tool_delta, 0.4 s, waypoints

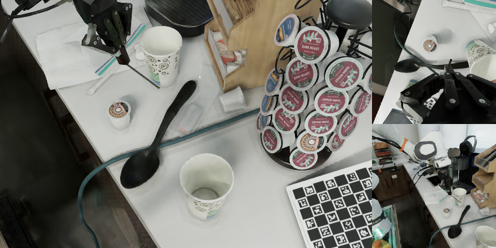R -121 566 534, 25 95 -19, 45 6 89, 2. Camera 719, 0 83 56, 100 1 0

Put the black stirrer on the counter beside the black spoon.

R552523540502479515498
